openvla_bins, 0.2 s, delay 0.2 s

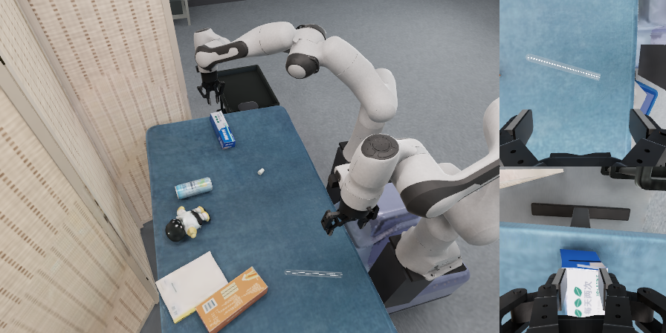R -177 -321 1613, 8 79 61, 94 -26 21, 30. L 263 172 918, 0 65 76, 97 -17 15, 85. Camera 1116, 0 -65 -76

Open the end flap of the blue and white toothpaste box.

129 143 142 130 128 128 89 128 128 128 128 128 128 255
